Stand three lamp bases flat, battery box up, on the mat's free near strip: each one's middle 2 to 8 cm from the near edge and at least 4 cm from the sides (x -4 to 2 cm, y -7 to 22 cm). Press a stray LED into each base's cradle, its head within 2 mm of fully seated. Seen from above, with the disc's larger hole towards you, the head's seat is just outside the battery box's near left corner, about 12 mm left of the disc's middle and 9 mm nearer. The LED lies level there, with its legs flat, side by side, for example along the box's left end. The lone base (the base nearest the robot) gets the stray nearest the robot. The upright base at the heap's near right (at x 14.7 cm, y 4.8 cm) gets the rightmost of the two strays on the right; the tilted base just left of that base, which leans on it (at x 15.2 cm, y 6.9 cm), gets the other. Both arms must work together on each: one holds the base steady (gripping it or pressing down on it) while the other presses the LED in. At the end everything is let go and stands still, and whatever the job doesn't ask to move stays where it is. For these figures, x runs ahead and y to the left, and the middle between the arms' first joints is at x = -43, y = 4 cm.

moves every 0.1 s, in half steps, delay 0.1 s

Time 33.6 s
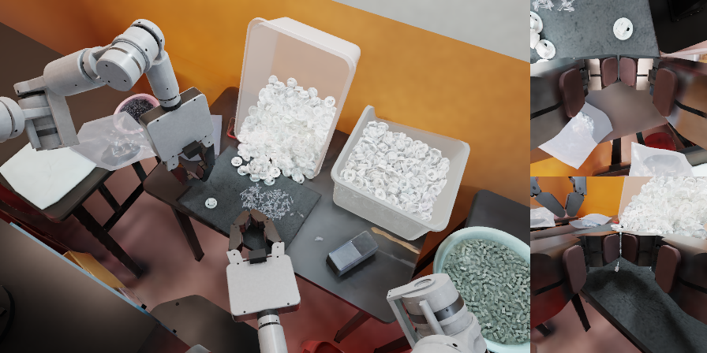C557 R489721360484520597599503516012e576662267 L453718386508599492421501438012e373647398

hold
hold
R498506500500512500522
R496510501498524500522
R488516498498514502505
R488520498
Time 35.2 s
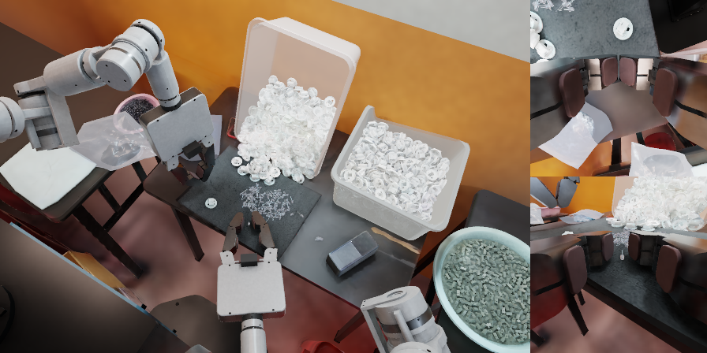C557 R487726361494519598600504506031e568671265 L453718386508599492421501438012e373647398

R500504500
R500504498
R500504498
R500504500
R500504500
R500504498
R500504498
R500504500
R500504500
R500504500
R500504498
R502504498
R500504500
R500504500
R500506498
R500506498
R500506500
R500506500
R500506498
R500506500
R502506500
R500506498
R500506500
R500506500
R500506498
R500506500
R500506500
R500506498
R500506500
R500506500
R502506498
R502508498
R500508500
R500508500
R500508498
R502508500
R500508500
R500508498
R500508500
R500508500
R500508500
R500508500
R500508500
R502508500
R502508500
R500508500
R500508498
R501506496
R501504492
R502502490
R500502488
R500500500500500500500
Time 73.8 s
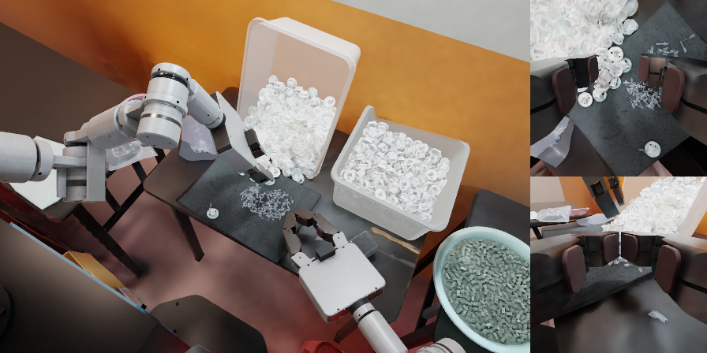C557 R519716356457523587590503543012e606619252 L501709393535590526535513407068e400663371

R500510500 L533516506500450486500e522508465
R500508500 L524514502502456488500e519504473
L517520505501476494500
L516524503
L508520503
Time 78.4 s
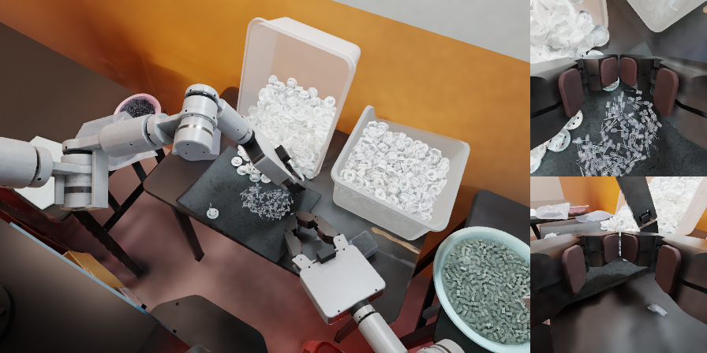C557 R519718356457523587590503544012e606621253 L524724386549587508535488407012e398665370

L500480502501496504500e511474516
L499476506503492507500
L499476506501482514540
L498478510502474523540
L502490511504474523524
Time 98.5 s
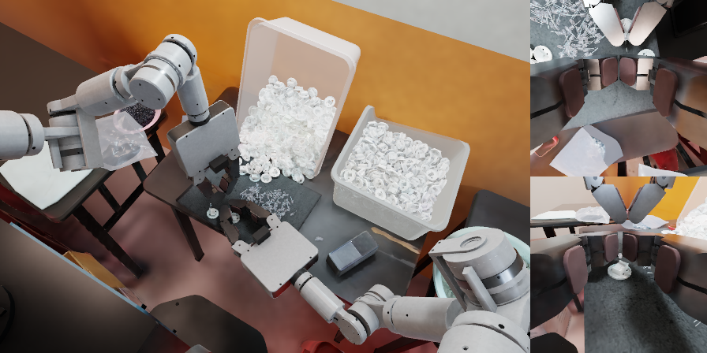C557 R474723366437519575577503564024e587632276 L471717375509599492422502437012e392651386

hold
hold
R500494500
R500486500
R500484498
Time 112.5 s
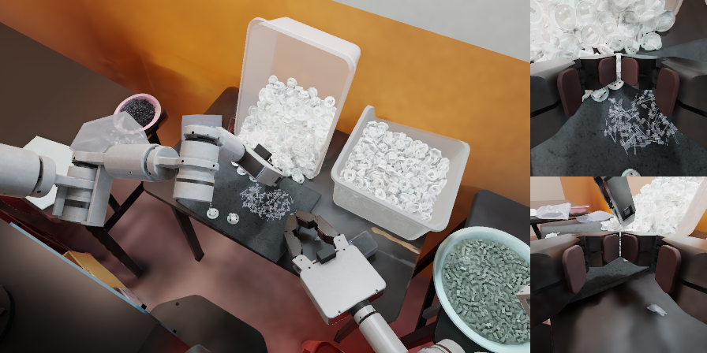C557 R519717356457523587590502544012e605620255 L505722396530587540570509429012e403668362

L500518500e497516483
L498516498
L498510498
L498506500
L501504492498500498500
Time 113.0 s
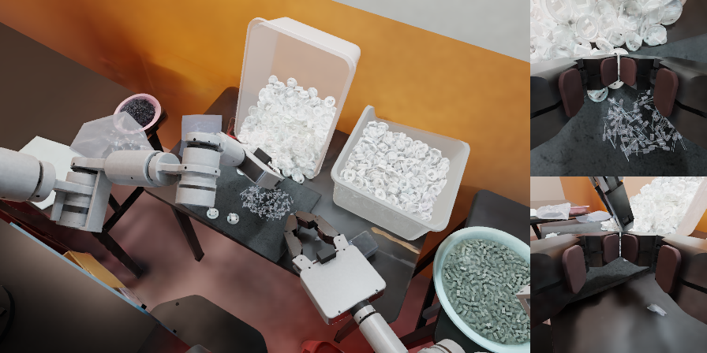C557 R519717356457523587590502544012e605620255 L505726396529587540570509429012e401671360

L505502485496500497500
L509502481494500497500
L514500480495500495500e503510482
L520500481495500495500e505508483
L526502482493500495500
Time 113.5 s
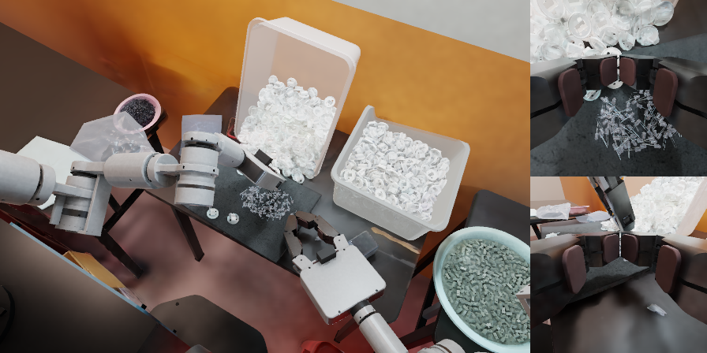C557 R519717356457523587590502544012e605620255 L508726393533587537570504429012e402672358

L530502491493500495500
L531500497495500495500
L531500499495500495500
L531500499493500493500
L529500497495500493500
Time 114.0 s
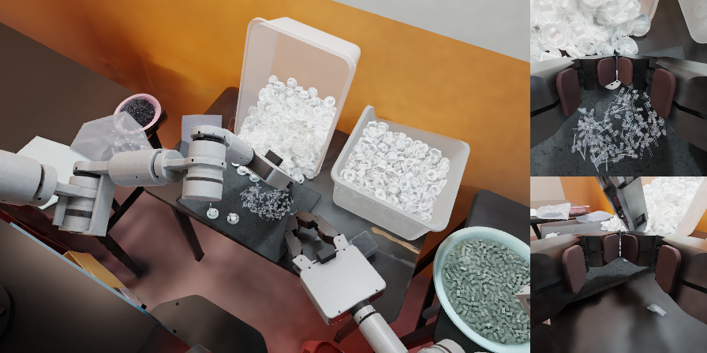C557 R519717356457523587590502544012e605620255 L517725391538587532570496428012e404670358

L528502493495500495500e503488515
L524502490495500495500e503486517
L522498490497500495500
L516500491496500497500
L516500491496500497500
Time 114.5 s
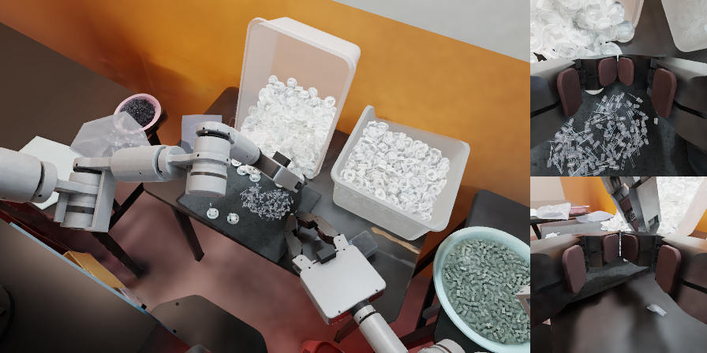C557 R519717356457523587590502544012e605620255 L523726388541587528570490429012e404669359

L509494495
L502490500e500490514
L500486500e499486518
L500480502
L500478502502514502500
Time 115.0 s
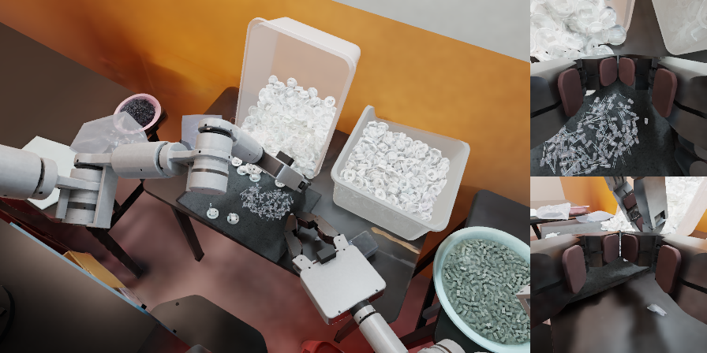C557 R519717356457523587590502544012e605620255 L525723388542587527570488429012e405666362

L500478500501526506500
L499480504503540509540
L499480504506554511540
L495486507506558513524
L497490506506558513513e500430557
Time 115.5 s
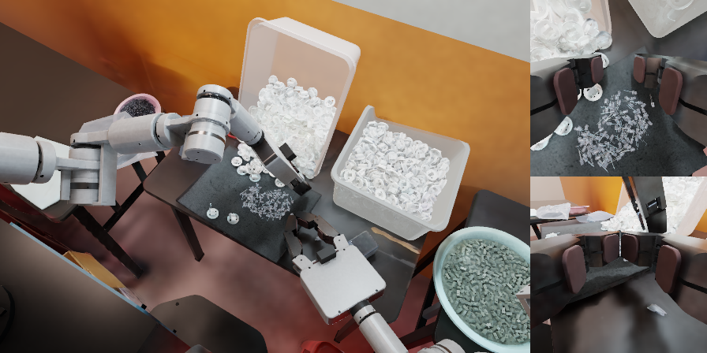C557 R519717356457523587590502544012e605620255 L525719385542590511532496405060e405656371

L499496506506558513500e508424546
L497500508506558513500
L497502506504550511500
L499504504505544509500
L502506502503528507500
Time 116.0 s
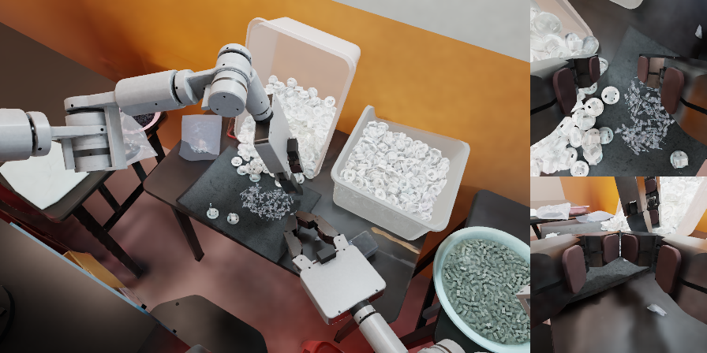C557 R519717356457523587590502544012e605620255 L523721386532595496480502402064e409640379

L502508502501514504500
L500504500500506502500
hold
hold
hold
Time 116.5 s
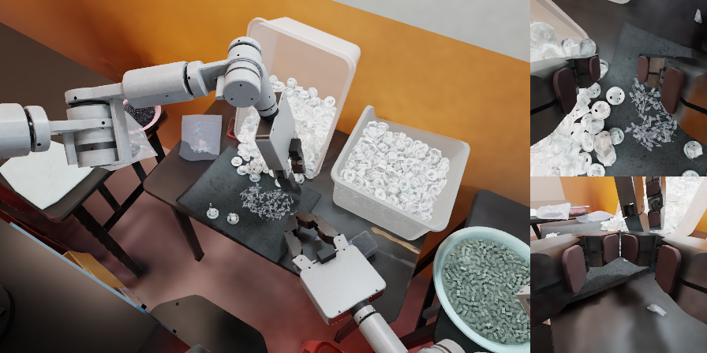C557 R519717356457523587590502544012e605620255 L523721387530595494474502403064e412635378

L491500503500502500472
L481500505500506500472
L474498510500510500500
L469500513500510500500
L474506512500514500500
L476514510500516500500
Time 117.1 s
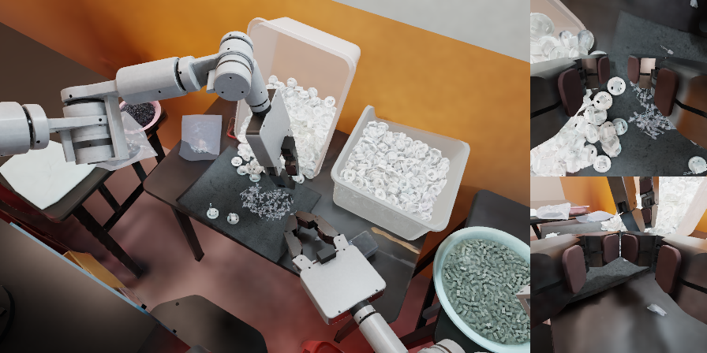C557 R519717356457523587590502544012e605620255 L518721388530595491464502407037e408636381

L484514507500508500500
L495514505
L500512500
L498510498
L498504500
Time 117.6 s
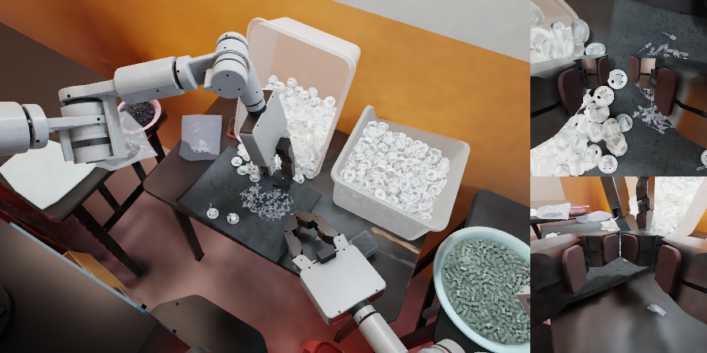C557 R519717356457523587590502544012e605620255 L516724389529595489461502408036e406638382

hold
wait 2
L499504504
L497508506
L497508504
L497508504
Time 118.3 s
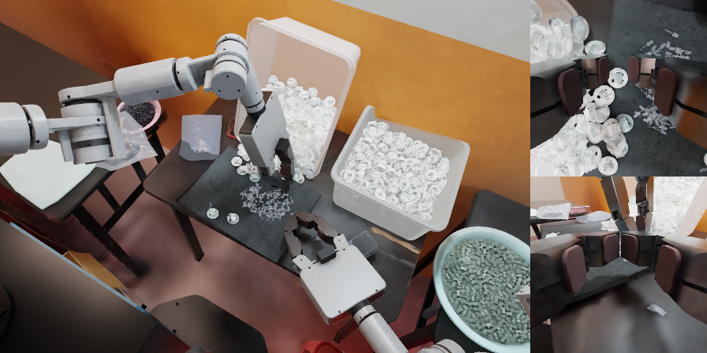C557 R519717356457523587590502544012e605620255 L516725389530595489461502408036e406638382

L500506502500500500495
L500506500500500500495
L500504500500500500494
L500504500500500500495
hold
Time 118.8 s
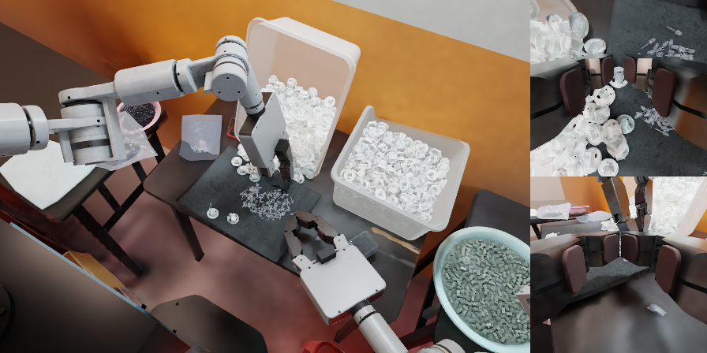C557 R519717356457523587590502544012e605620255 L515727390530595489461502408024e406639382

hold
L500500500500500500495
L500502500500500500495
hold
hold
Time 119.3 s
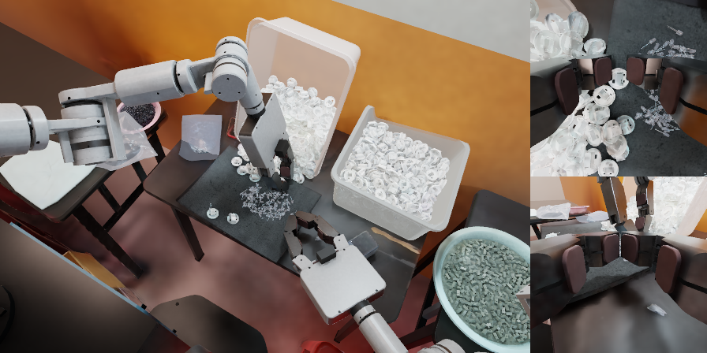C557 R519717356457523587590502544012e605620255 L515727390530595489461502408018e406639382

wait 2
L500498500
L500494500
L500486500
L500478500
L500472500
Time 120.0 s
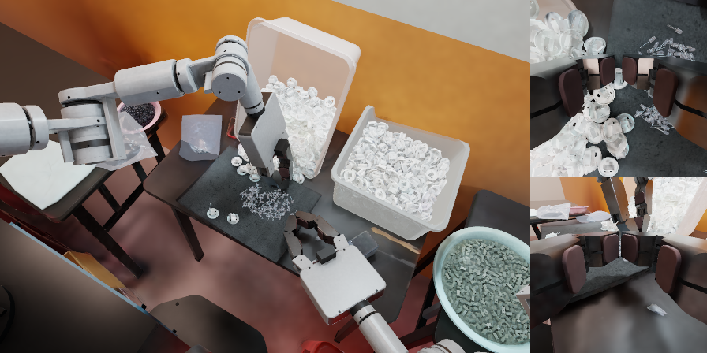C557 R519717356457523587590502544012e605620255 L515725390529595490461502408019e406638383

L500468500
L500480500
L500494502
L500500500
hold
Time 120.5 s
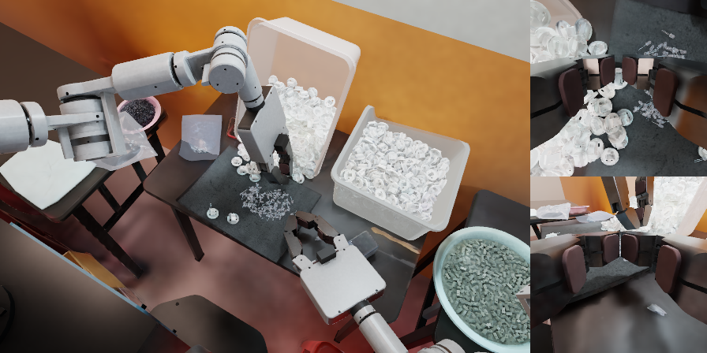C557 R519717356457523587590502544012e605620255 L515721390529595490461502408019e406636383

hold
hold
hold
hold
L492494488502484502500
L482490476501466504500
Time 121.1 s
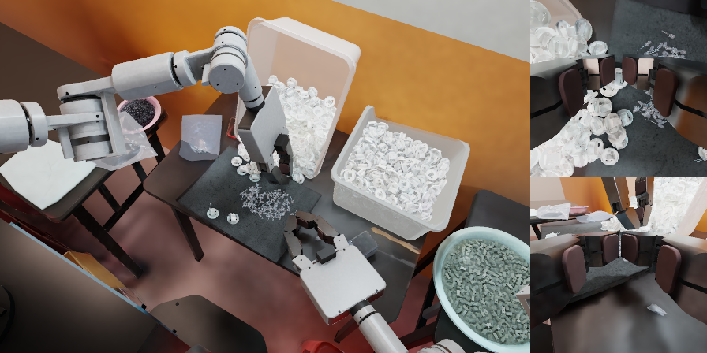C557 R519717356457523587590502544012e605620255 L514720390529595492467502405019e406638383

L475488459501456504500
L466490451501448504500
L467494443501448504500
L468496441499448506500
L468498439497448506500
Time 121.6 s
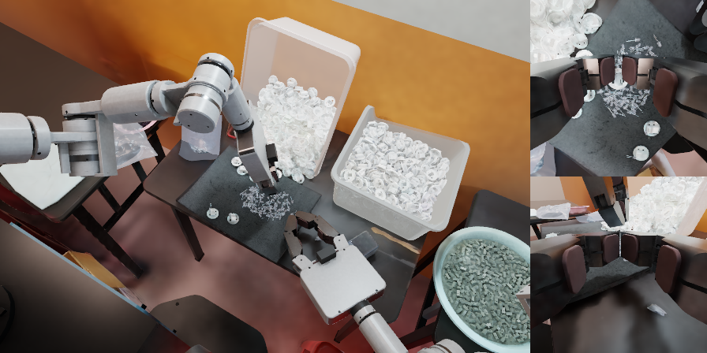C557 R519717356457523587590502544012e605620255 L505718378524597506518502402019e406648377

L470500440499448504500
L472506438497448506500
L474508439495446505500
L477512445497444504500
L477518447495444505500
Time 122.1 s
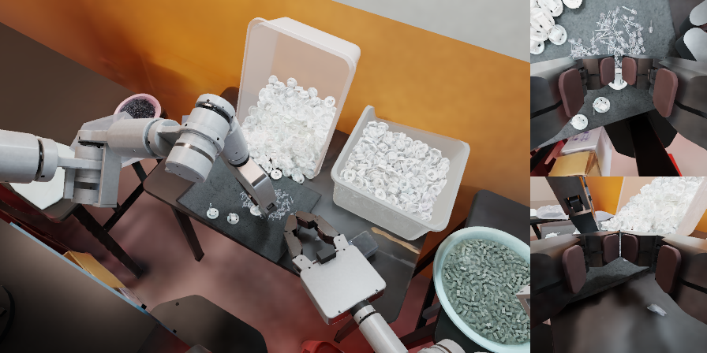C557 R519717356457523587590502544012e605620255 L497719363514598514567501426019e412653366

L481520460495448505500
L488518478497452504500
L492522486500474502500
L496528489
L497522491
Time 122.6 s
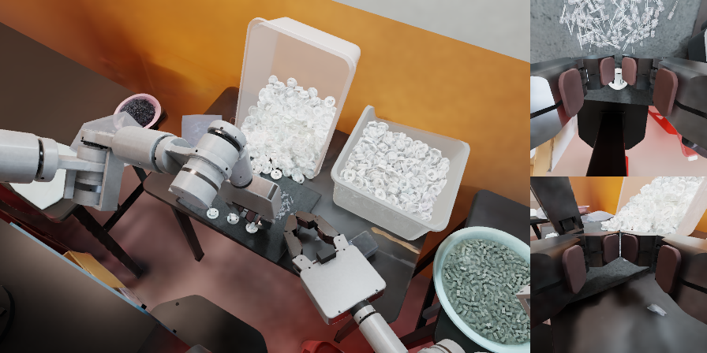C557 R519717356457523587590502544012e605620255 L493726356508599513588500452019e415652365

L499512496
L500506498
L501504496
L503502496504500503515
L502500498504500503515
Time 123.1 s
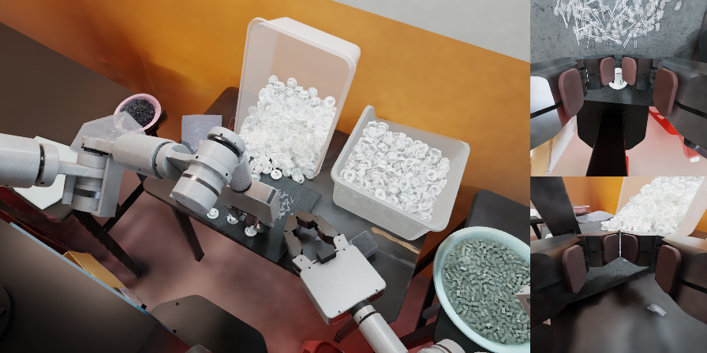C557 R519717356457523587590502544012e605620255 L493728356507599513588500452029e414654363

hold
L502496498
L502484498
L502472500
L502480500
